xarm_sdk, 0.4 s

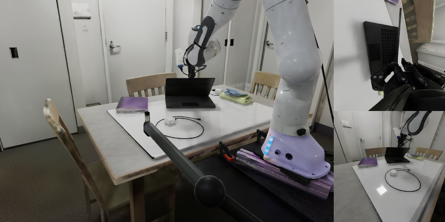R 693 -71 185, 48 -24 -84, 75 -38 54, 21. Camera -405 734 494, 80 -47 -37, -50 -86 0
arm.set_servo_cartesian([692.7, -71.4, 184.9, 147.4, 0.0, 63.4])
arm.set_gripper_position(207)

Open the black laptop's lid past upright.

arm.set_servo_cartesian([710.6, -79.8, 182.4, 146.2, 0.2, 63.4])
arm.set_gripper_position(1)
